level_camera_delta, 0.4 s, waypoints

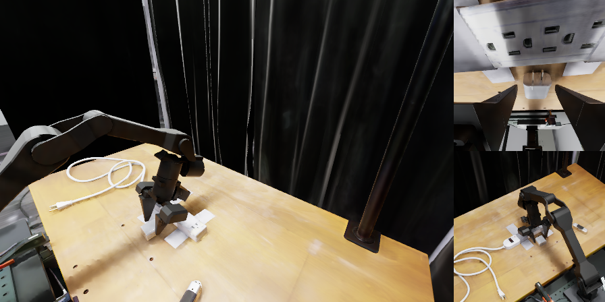R -207 410 373, -32 89 -33, 72 0 -70, 62. Camera 438, 0 44 90, 100 0 0

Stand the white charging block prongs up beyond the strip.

R496508495498499501465
